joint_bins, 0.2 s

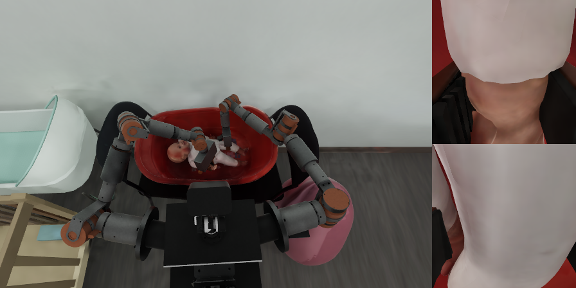R joints -14 92 25 -32 68 102 -48, 487 -112 116, -23 -9 -97, 97 1 -23, 59. L joints -38 104 -145 88 25 45 -138, 334 -4 155, -20 -19 -96, 87 -49 -8, 26. Camera -140 -8 1303, 47 -3 -88, -6 -100 0

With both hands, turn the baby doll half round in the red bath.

127 132 127 137 125 123 118 70 130 131 131 129 130 121 121 0
